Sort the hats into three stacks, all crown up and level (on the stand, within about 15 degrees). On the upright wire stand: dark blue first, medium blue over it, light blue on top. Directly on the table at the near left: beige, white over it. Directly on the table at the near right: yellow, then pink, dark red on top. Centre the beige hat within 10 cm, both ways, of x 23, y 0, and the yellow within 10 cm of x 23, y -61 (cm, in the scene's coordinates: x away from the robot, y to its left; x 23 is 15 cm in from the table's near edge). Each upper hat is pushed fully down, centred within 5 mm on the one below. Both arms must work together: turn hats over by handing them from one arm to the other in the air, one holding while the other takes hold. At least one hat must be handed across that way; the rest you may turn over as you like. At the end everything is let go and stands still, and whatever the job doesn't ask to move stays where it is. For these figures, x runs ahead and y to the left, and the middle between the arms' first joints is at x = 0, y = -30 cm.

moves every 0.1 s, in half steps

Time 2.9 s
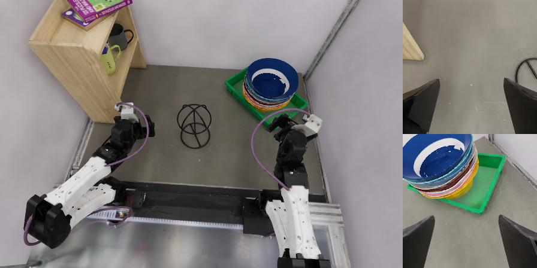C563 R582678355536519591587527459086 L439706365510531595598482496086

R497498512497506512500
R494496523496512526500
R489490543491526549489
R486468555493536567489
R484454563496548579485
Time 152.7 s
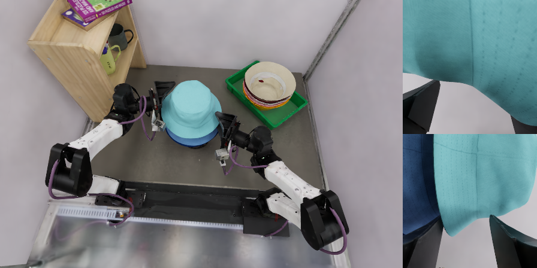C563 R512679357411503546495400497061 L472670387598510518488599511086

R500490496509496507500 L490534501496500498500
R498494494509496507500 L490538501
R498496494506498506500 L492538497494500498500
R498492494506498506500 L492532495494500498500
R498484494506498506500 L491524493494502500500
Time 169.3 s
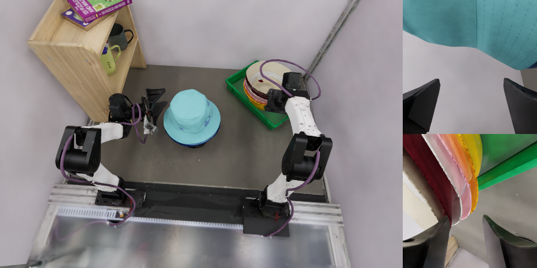C563 R577701396510584554486555418043 L461686392599504517495600506086

R496514474
R496508470
R496492466
R493476462
R496464466
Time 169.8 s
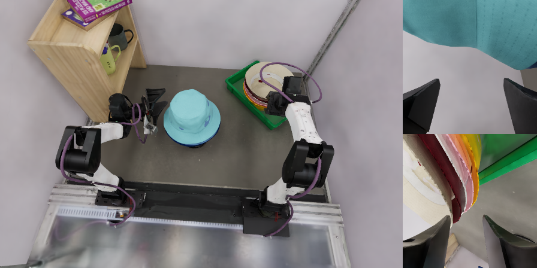C563 R576698392510581557486558420043 L461686392599504517495600506086

R493464464
R499470482494502498500
R502468502494502498500
R505468518
R508482524492502501500
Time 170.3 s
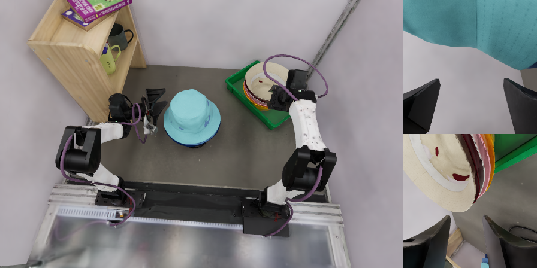C563 R576687393511579561487562422043 L461686392599504517495600506086

R505512512486502501500
R502528500484502501500
R501530490486502501500
R501524490490502501500
R502522494492502499500
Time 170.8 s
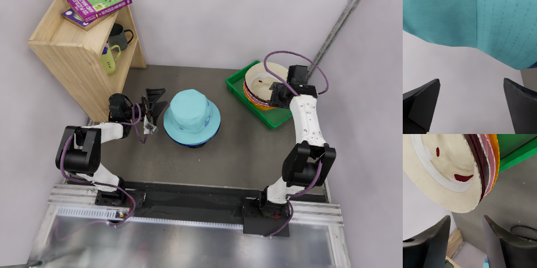C563 R577687394511581558486559421043 L461686392599504517495600506086

R502520496492502499500
R502520496492502499500
R502518498494502498500
R502510498
hold
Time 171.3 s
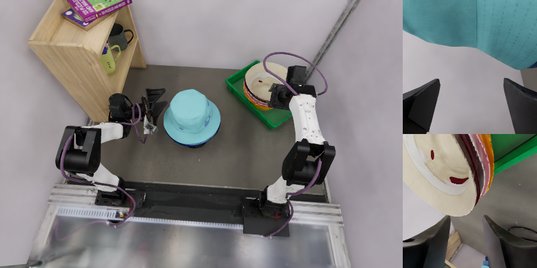C563 R577689394511582556486557419043 L461686392599504517495600506086

hold
hold
hold
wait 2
R500510506 L482488495500492500500
R503520512 L461478489498486500500
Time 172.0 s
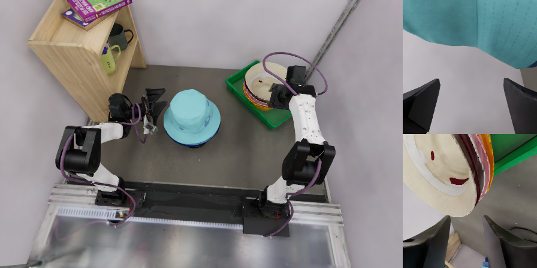C563 R577690394512582556486557419043 L460685392598504518495600506086

R505528516 L461422481500490500500
R506538522 L468378470498500500500
R506544524 L479348453490504499492
R508544526 L482338441484508497492
R505532520 L476360415469502492482
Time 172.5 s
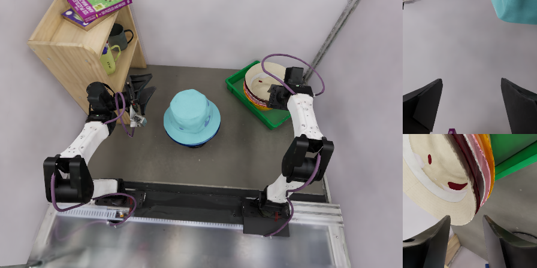C563 R577694396512583555486556418043 L453654385598501522495599515077

R505520514 L473382400457498489488
R505514508 L463394398444488480480
R504512506 L455392403438480472488
R504512506 L437398430429468459486
R504512504 L425408457422456445494
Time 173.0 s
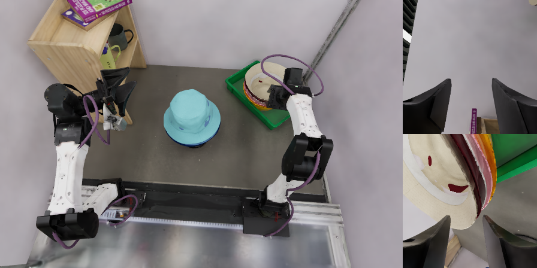C563 R577696398512582556486557419043 L444626364594494533506600501053

R502508504 L415432494417446436495
R500506502 L411446516419440428500
L402464535424436421500
L394472538430432417500
L386476532442428414500
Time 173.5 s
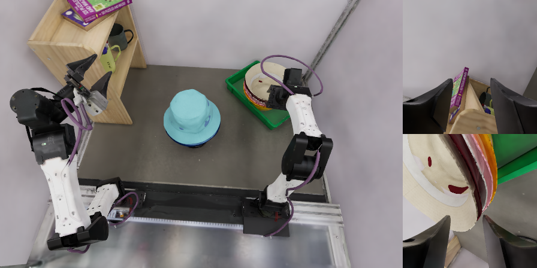C563 R578697398512582556486557419043 L430612360571479567546586478050

L379476525452426413500
L371482515466424410500
L366488507478424409500
L364492500490422409500
L365486488500422412500
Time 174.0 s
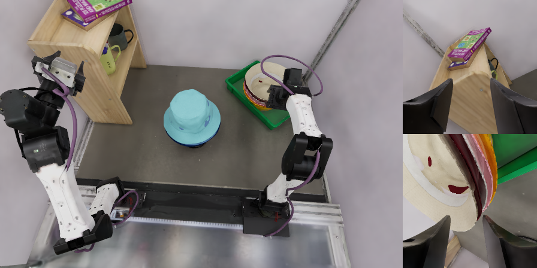C563 R577697398512582556486557419043 L411608360523469592585552496050

L366476475508420415500
L364470470514418417500
L366472469516418419500
L368482475514420419500
L387494484511432431500
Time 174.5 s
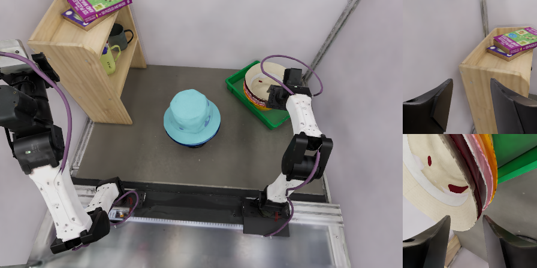C563 R577697398511582556486557419043 L391601355465464586591510541050

L407504489508444443500
L441512490505464462500
L467510490504478476500
L485504491505490486500
L493498492505494492500
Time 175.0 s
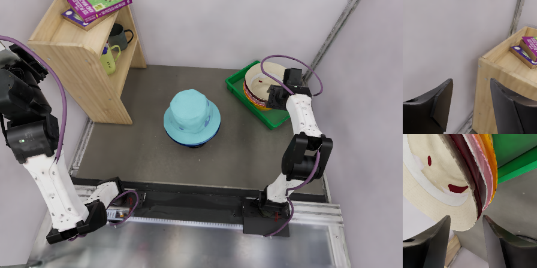C563 R577697398511582556486557419043 L383602355443473578581493558050

L498494496506496496500
L498492496506498496500
L500490498506498498500
L502492500
L502496502
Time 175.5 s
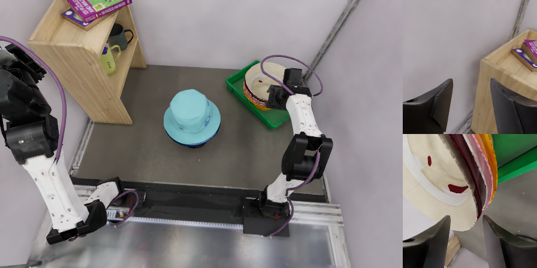C563 R577697398511582556486557419043 L382602354440472575580490560050

L500498504
L502498504
L502498504
L502498504
L500498504
hold
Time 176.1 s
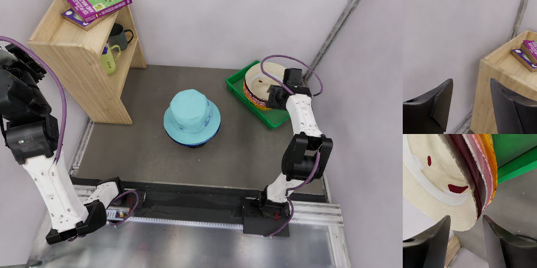C563 R577697398511582556486557419043 L383601354441472575580490559050

hold
L500502504
L500502504
L500504504
L498504502
L498504502
L498504500
hold
R502500500
R504502502 L500504502
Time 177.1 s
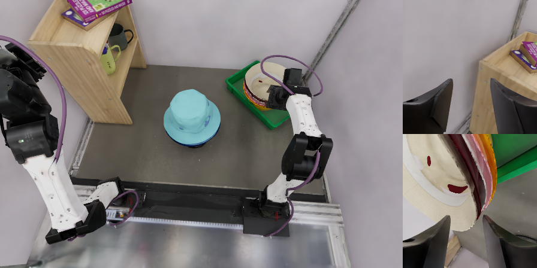C563 R577697398511582556486557419043 L383601354441471575580490559050

R502502502498500500465
R502502502498500500465
R502500502500500500474
R502492502
R502490504
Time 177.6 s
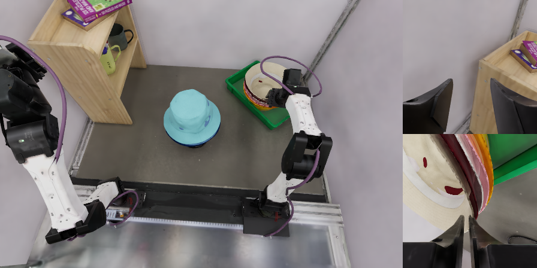C563 R577698398511583554486555418006 L383601355441472576580490559050

R502490504
R502490504
R502490504
R505496508
R505502512
R505506514
R503510518
R503516518
R503518518
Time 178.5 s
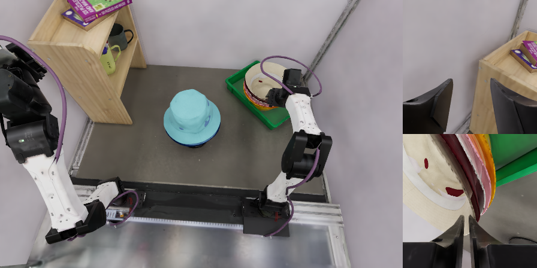C563 R578699399511583555486556418006 L383601355441472576580490559050

R503518516
R503512514
R503510510
R503510508
R503510508
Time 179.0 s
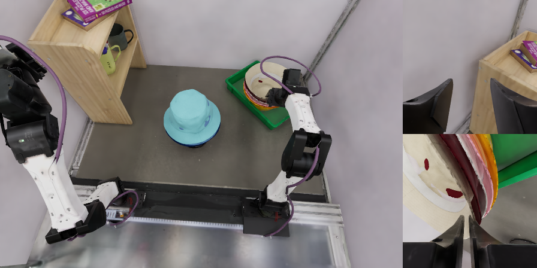C563 R578700400511583555487556418006 L383601355441472576580490559050

R503510508500500500494
R502510506500500500494
R502508506
R502508504
R500506504
R500506504
R500506504
R500504504
R500504502
R500504502
R500504502
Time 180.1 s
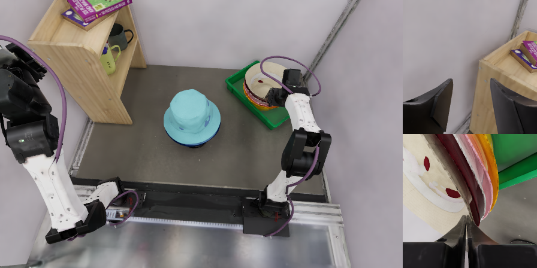C563 R578700400511583555487556418000 L383601355441472576580490559050

R500504502
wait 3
R500480498
R500460496
R497426492
R497394490
R497350486
R497320482
R496360474
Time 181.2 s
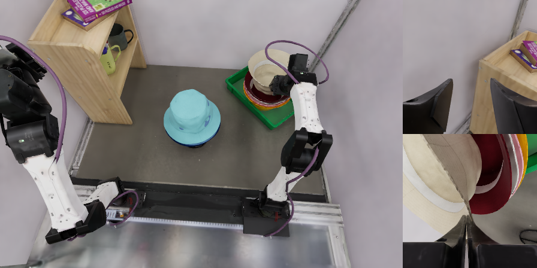C563 R579681405511580559487560421000 L383601354441472576580490559050

R493402460494500500500
R492442450486500503500
R493460454486500503500
R493456464494500500500
R491462465
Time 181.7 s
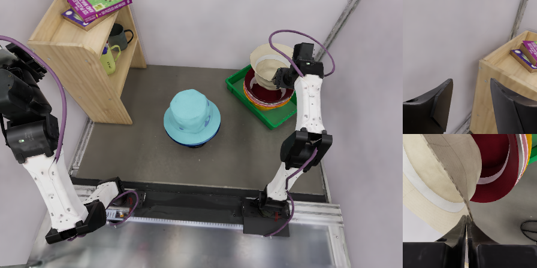C563 R579675403511583555487556418000 L383601354441472576580490559050

R494462466
R496458472
R496456474
R494458476
R497468480
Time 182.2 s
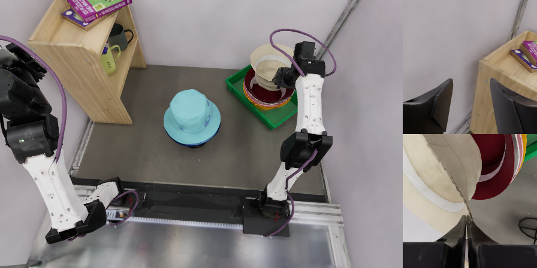C563 R578673401511583554486555418000 L383601354441472576580490559050

R497476482
R499478488
R500482494
R502490500
hold
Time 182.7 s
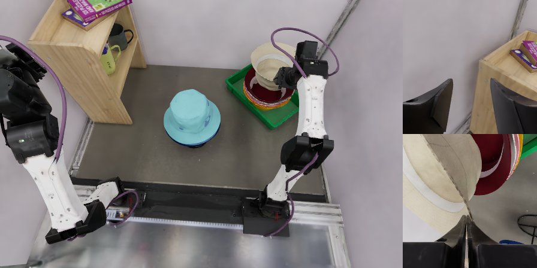C563 R578670399511583555487556419000 L383601354441472576580490559050

R502504504
R500504506
R500504504
R500504504
R500504504
R500504504
R500504504
R500504504
R500504504
R500504504
R500506502
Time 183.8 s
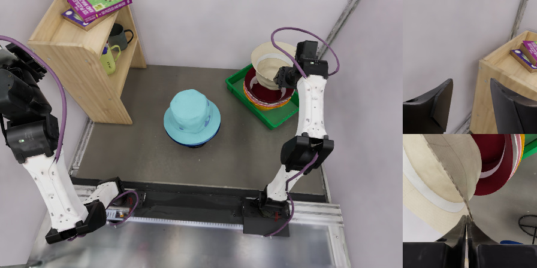C563 R578669399511582556487557419000 L383601354441472576580490559050

R500506502
R500506500
R500506500
R500506500
R500484494509486485500
R499462490522472468500
R492426467540450447500
R484382447557432430500
R471350432570420417500
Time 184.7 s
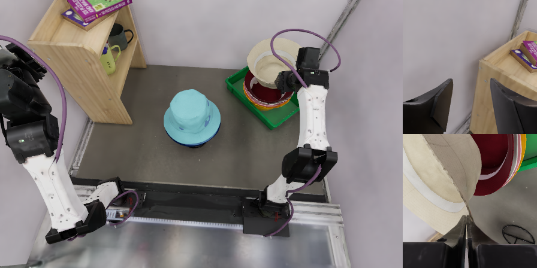C563 R578664393514571568515567427000 L383601354441472576580490559050

R463336430578412412500
R467350432574420411500
R475370436566432413500
R486382439562450413500
R496384438562466411500
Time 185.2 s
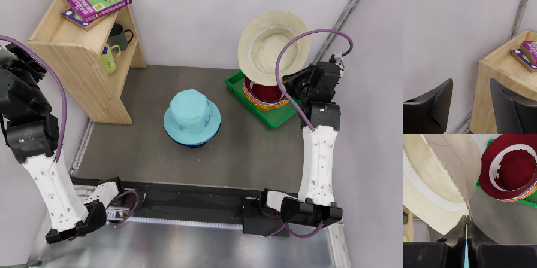C563 R573639377507532594571565473000 L383601354441472576580490559050

R501382434564484407500
R505378431565498405500
R503376428565512401500
R503376424567524401500
R485386425565524403500
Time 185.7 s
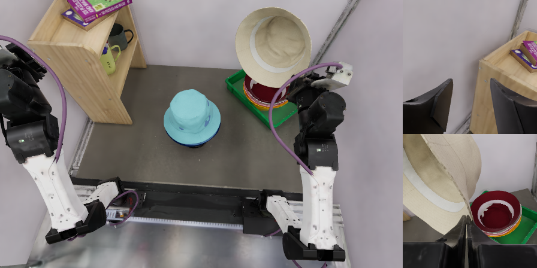C563 R570621362509490599597524493000 L383601354441472576580490559050

R473396424563524405500
R453406425564516407500
R441412426562512409500
R435424428562510411500
R429432431562510413500
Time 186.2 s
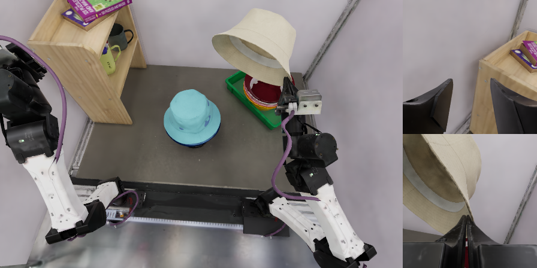C563 R554608347489454588596472497000 L383601354441472576580490559050

R433432429566514419500
R434428424571516423500
R416432424572508439500
R392442425569496451500
R353466438559484462500
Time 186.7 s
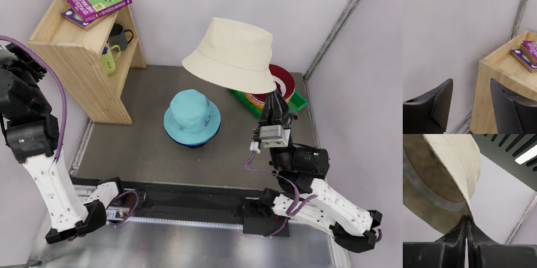C563 R537599334466433566581443484000 L383601354441472576580490559050

R320492453552480464500
R293522467543480463500
R283538469541480461500
R285546469539478461500
R293544467538476465500
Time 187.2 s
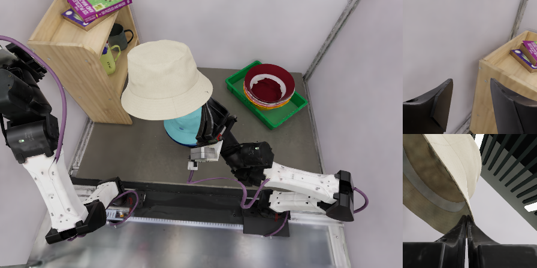C563 R495610331439437547564425482000 L383601354441472576580490559050

R305542466534474470500
R315530465531474478500
R328534476525474482500
R337546486519474483500
R348572501513476479500
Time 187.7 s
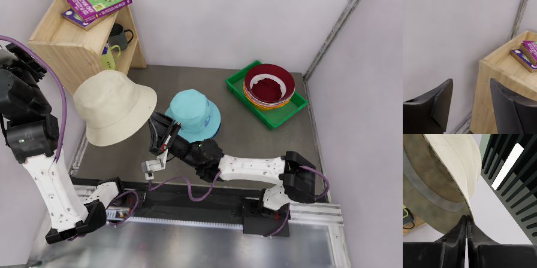C563 R457627331420450533547414483000 L383601354441472576580490559050

R357588512508478477500
R365602522504480474500
R372612529500480472500
R380612539498484474500
R385614544496486476500
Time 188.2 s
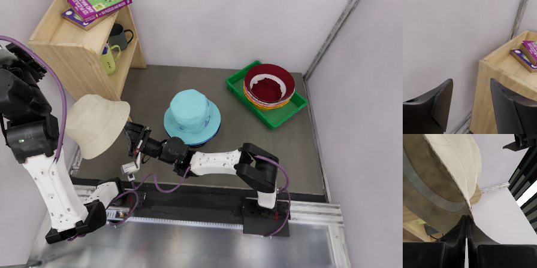C563 R432653337409468526530405487000 L383601354441472576580490559050

R399596541497488486500
R412576538500490496500
R444554526502492506500
R469538514505492514500
R490544503503492514500
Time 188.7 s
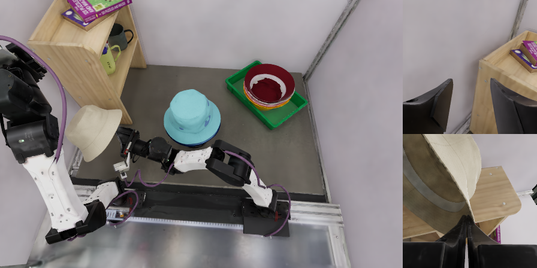C563 R419674344406476525521403489000 L383601354441472576580490559050

R498554498503492512500
R500570496498492502500
R500592498496494494500
R500572496495494492500
R500544498496494496500
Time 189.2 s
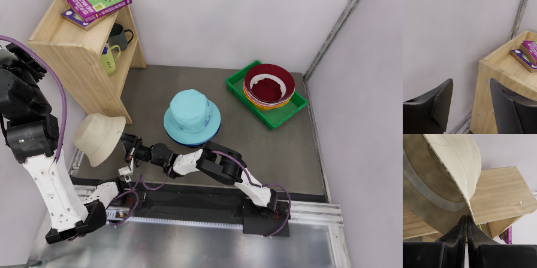C563 R418688344405479525519402490001 L383601354441472576580490559050

R502514498498494502500
R502500498498494504500
R502500496498494504500
R502500496498494504500
R502502496498494504500
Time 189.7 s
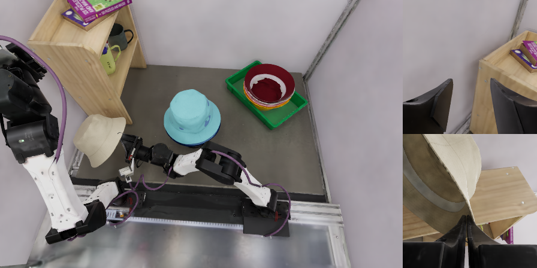C563 R418688344405479524520402491001 L383601354441472576580490559050

R502504498
R500508498
R500510498
R498508498
R500506500
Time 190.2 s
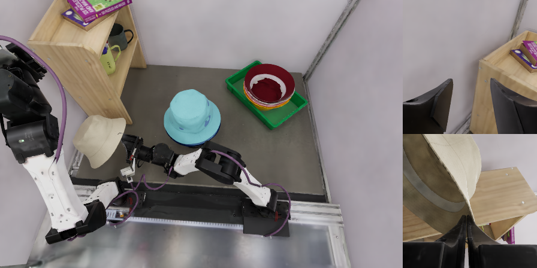C563 R418688343405478522521403492001 L383601354441472576580490559050

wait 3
R500514500
R502528502502500502500
R504542502
R506550502
R506552504
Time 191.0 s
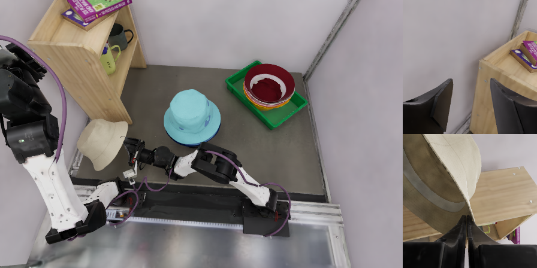C563 R419697343405479522520402492001 L383601354441472576580490559050

R506544504
R512542501502500498514
R520544499499500492507
R528550496497500482507
R530556496494502476500
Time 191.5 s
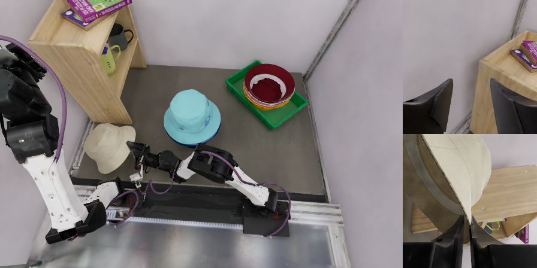C563 R422707343404483522516401493007 L383601354441472576580490559050

R530554494494502472505
R528558494494500466500
R526562496491500461506
R522564498491500457500
R520566497491500453508
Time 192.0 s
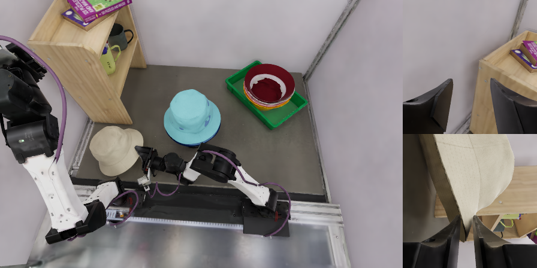C563 R429718342403498524501400498017 L383601354441472576580490559050

R520568495491500453506
R520568493491498453511
R518556495493498458508
R516542497493500462511
R512522499496500468506
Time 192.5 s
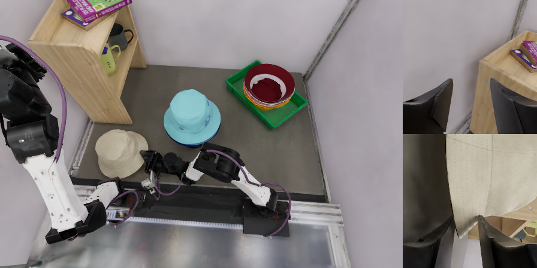C563 R432731340405522522478402504032 L383601354441472576580490559050

R510510499498498472510
R510498499498500474506
R510494499500500476508
R508490501500500478500
R506486502501500480506
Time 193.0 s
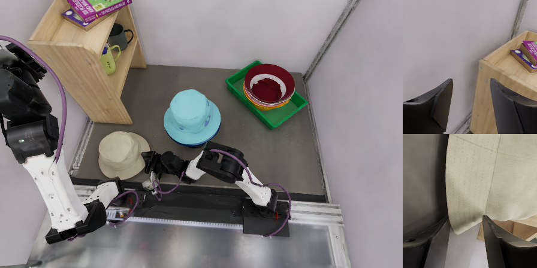C563 R435735339409536520465407508043 L383601354441472576580490559050

R506482504501500482500
R504478504503500482506
R504480504501500482500
R500472506503500484506
R496468506503500486500
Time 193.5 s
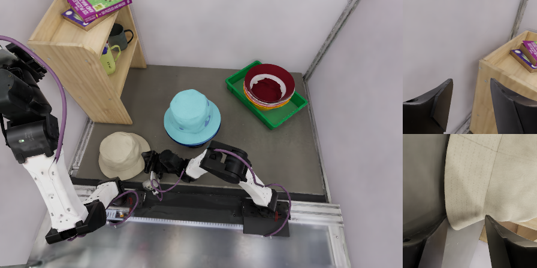C563 R436735339412543519458409509050 L383601354441472576580490559050

R495464508503500492500
R493462509504500496500
R502464506
R514466503506500500500
R522468502506502500500
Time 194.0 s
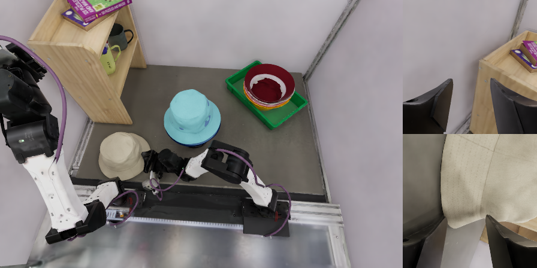C563 R436735339413545519456411509051 L383601354441472576580490559050

R528472500506502498500
R524470500506502500500
R522472502506502500500
R520474503506502500500
R520476505506502500500
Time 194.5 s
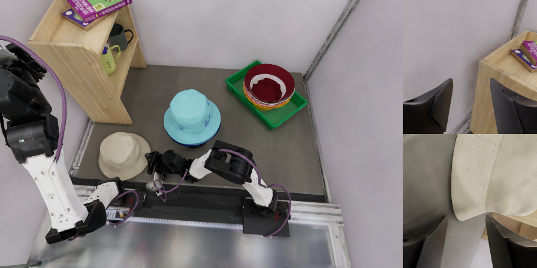C563 R440735337413546519455411510051 L383601354441472576580490559050

R520478505
R518478505
R512478505
R508478505
R506478506
